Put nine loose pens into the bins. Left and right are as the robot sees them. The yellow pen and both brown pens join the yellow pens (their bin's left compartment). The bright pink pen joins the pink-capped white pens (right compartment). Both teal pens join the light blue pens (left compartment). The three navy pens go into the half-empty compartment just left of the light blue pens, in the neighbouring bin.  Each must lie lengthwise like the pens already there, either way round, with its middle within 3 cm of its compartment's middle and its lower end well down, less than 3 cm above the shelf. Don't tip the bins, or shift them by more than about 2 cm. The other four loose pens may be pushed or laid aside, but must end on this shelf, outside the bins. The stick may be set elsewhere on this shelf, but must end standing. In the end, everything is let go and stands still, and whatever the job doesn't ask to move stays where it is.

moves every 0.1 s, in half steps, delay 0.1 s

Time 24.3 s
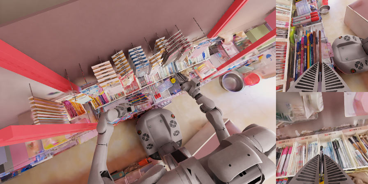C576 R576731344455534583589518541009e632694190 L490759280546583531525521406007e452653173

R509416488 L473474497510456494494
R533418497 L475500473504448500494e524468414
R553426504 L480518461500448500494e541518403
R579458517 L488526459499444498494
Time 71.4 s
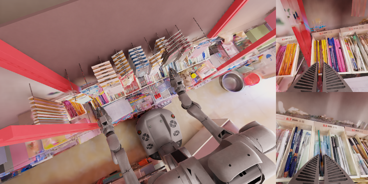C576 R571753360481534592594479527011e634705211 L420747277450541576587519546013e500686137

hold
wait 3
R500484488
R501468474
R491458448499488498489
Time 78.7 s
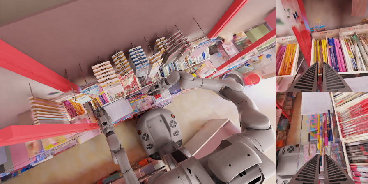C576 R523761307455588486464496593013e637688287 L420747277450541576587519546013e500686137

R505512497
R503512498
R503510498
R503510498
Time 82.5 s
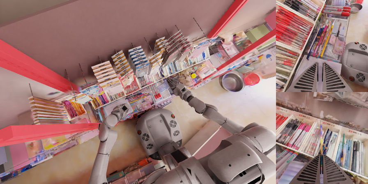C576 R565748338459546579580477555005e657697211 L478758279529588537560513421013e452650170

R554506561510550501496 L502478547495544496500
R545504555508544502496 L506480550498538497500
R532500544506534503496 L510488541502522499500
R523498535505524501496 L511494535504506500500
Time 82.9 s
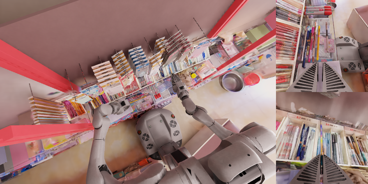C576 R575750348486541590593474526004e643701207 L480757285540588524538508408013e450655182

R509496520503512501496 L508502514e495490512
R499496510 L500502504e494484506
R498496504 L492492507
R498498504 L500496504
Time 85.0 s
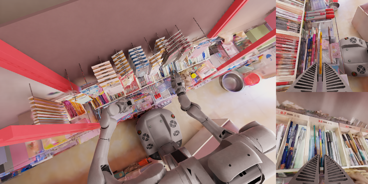C576 R577752355491539592595474520012e635704211 L488761289537587532538517409013e451657182

R501492481 L495506499
R503492485 L496506498
R500490484 L496504498
R500492484 L496504498
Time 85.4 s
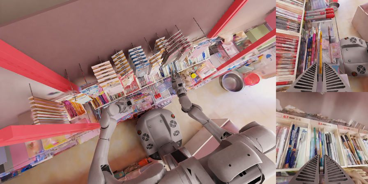C576 R576750352491539591595475520012e636703209 L488762289537587532538517409013e451657182

R501494486 L496504498
R500494488 L496504498
R500494488 L496504498
R500496488 L497504499
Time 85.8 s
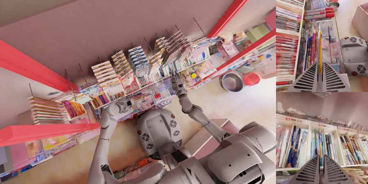C576 R576748351491539591595475520012e637703207 L488762288537587532538517409013e451657182

R500496488
R502498492
R501500495
R501502495
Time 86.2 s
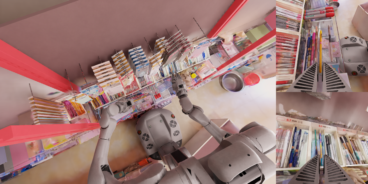C576 R576747350491539591595475520012e637702207 L487762288537587532538517409013e451657182

R502502496
R501502497
R501502497
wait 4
L500500500502500499487
L500500500502500499487
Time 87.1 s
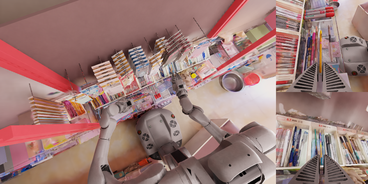C576 R576747349491540591595475520012e637702206 L487762288537587532538518409006e451657182

L499500498500500500495
L500500500500500500495
L500500500500500500495
R483500482497486499488 L501482497504498491495
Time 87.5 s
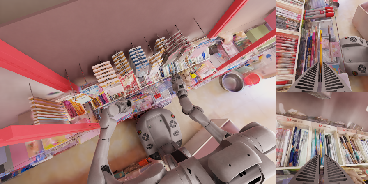C576 R576747349491540591595475520012e640702206 L487762288537587533538518409006e451656180

R464498465496470500488 L501464495508496482495
R449498448491454501500 L485466490513478486495
R445494441488448500500 L472476484513458495495
R440494436488444500500 L475498464506450503495e520460415
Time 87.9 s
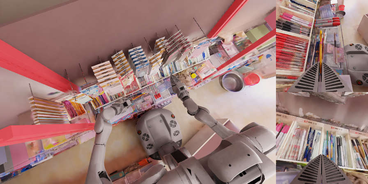C576 R566746340466544583585478547000e651699209 L483752292537578549554525420006e452651172

R439494434488444500500 L480518449501450506495e532506408
R438494437490444499500 L488526447501446502495
R436492438490442499500 L489524449500446500495
R435494443491442496500 L484508465505446501495
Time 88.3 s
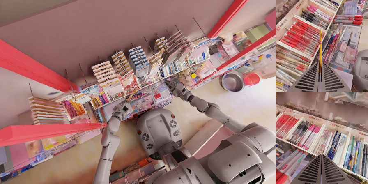C576 R553746326437551558560484579000e666694219 L475752287512577562578531446006e458652157

R431494452493444492500 L477494476509446504495e555578443
R430502467496448486500e499506623 L471488482511446503495e563590452
R424506472498448480500 L462486487513444502495
R422508489503450473500 L449480492515446503495
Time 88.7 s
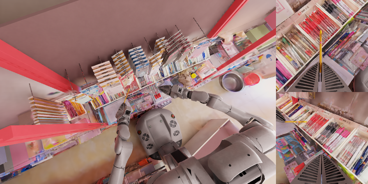C576 R538749313425560527523487596000e667693241 L468751282484573566591536482006e470667147

R423506507508452470500 L444480495519446501495
R422504524512456468500 L426482496525448499495
R418502534515460466500 L414484494529450497495
R418494538515466470500 L389494492534458492495
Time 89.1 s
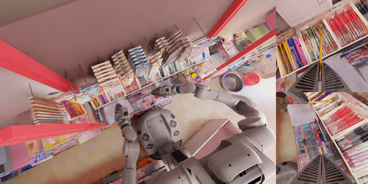C576 R526757307435576505490484598000e655694266 L456748281463564567592537516006e483680143

R422488536513470474500 L367496494541468488495
R438488529510476481500 L373502492540476489495
R448484526506482487500 L391506491535482489495
R470488520504490495500 L414502494528486493495
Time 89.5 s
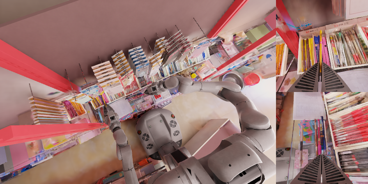C576 R514759309451587497466483592000e634689286 L430748280452548573588520544006e494684138

R483486514 L430496499523488496495
R495492507 L463494503512494497495
R499496505 L483492503
R498496504 L495492503
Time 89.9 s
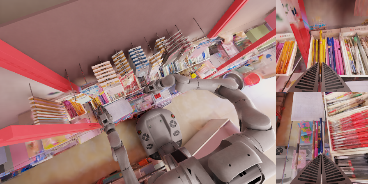C576 R512758310450587498464482592000e631688289 L421748280449542575586514550005e496686139

R498496504 L497494502
R499496503 L497494502
L497494502
L498496501
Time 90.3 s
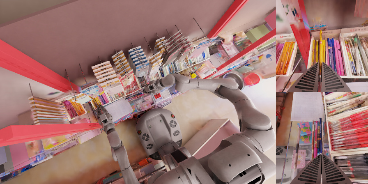C576 R511758311450587498464482592000e631688289 L421748280449542575586514550005e496686140

hold
hold
R491508496 L491518512
R484516493499498498500 L481538523
R484520493 L483536523
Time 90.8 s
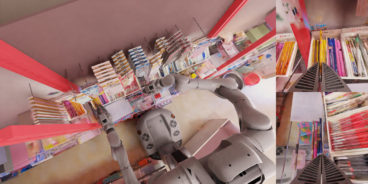C576 R510759310451587497464483592000e630688289 L419752282449542575586513550005e495687142

R486514496 L487520517
R494514497 L496508509
R497512499 L499504503
R499510503500500500514 L503502501500500500514
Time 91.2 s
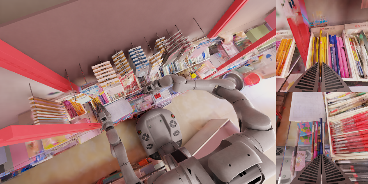C576 R508761310451587497463482591000e628688288 L417754284449542575585513550005e494689145

R499506505500500500508 L503502501500500500506
R502502496500500500519 L515478487
R507500484499500498513 L525456472
R506502490 L536458454498500501528
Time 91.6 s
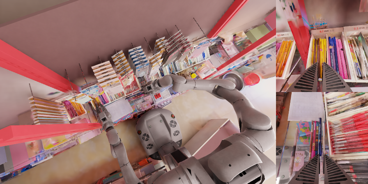C576 R508761310451587497463482591018e628688288 L419748282449540576585513550011e496687142

R503504498500500500496 L542470445497500499529
R503504501 L532484456498500497517
R495504496 L529494458
R488504491 L527494459
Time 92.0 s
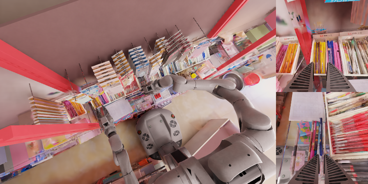C576 R508761310451587497463482591014e627688288 L425743274449541576585514550039e500682133

R486504492 L526492462
R490504494 L523494468
R492502498 L520496475
R489502497 L513498486
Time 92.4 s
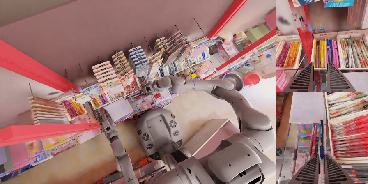C576 R506761308451587497463482591014e625689288 L429741268449541575585513550039e504679128

R486502496 L506500494
R486500496
R489500497
R489500497
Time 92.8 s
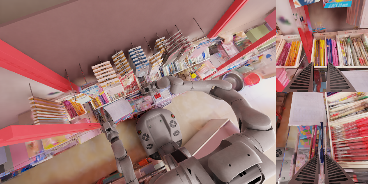C576 R503761307451587497463482591014e623689288 L429741267449542575585513550039e505678127

R495504499
R500504500
R503508501
R504512500
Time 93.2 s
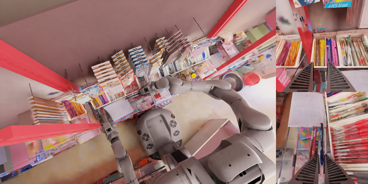C576 R503761307451587497463482591014e623689288 L429741267449542575585513550039e505678127

R504510500
R503508498
R503506498
R502506496
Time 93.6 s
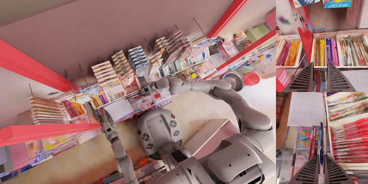C576 R503762308451587498463482591014e623689287 L429741267449542575585513550039e505678127

R501506497
R501504497
R502504496
R501502497
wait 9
R501502497497500499487
R501502497497500499487
R501500497500500500494
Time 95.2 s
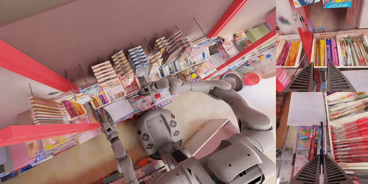C576 R503762308451587497463482591007e623690287 L429741267449542575585513550039e505678127

R501496497500500500494
R502494499500500500494
R503480494496500509494
R506464487491502517494
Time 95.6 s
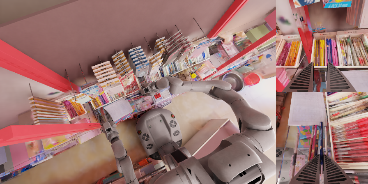C576 R503761307449586497463482591007e627690285 L429741267449542575585513550039e505678127

R541456495490516527494
R576458507489532534494
R608476507490540531494
R620490500488542528494
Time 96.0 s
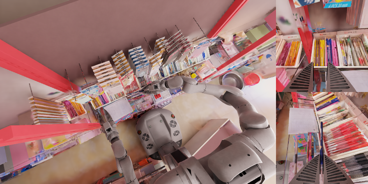C576 R514748312430571505486480597007e646693273 L429741267449542575585513550039e505678127

R617492502490544527494
R613498500490546527494
R599504503491548524494
R586508508491548521494
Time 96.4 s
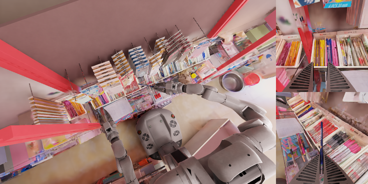C576 R535743318423557529523483596007e667693247 L429741267449542575585513550039e505678127

R570506522494552517494
R562506531496554516494e479514371
R551504544499554514494e453522386
R544504553501556513494
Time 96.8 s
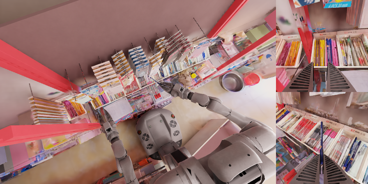C576 R548744326433549555558488581007e666694223 L429741267449542575585513550039e505678127

R537506552500556512494
R537508557500558512494
R532506555502552511494
R527500554503546510494
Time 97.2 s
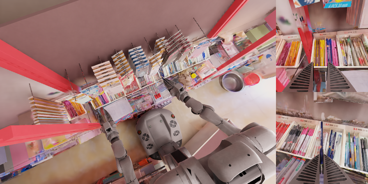C576 R555747336455545577584493553007e652699209 L429741267449542575585513550039e505678127

R521496544501536506494
R513496534501526506494
R506496522502514503494
R502496511
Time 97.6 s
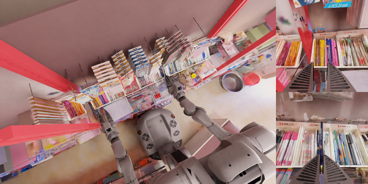C576 R559747342469543585593495536007e641701205 L429741267449542575585513550039e505678127

R499494505
R499494505
R499494505
R501494506
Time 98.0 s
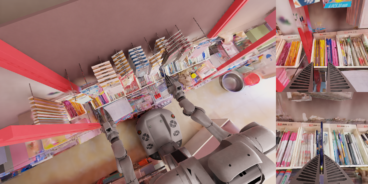C576 R558747342469543585593495536007e640701205 L429741267449542575585513550039e505678127

R500496504
R501498502
R501498502
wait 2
R497522515
R493546527
R493540527
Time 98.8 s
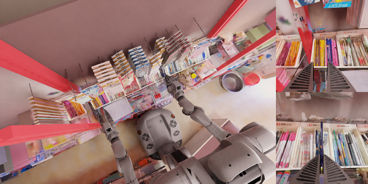C576 R558751344470543585593495536007e639702207 L429741267449542575585513550039e505678127

R495522519
R497508511
R499504505
R499500503498498501514
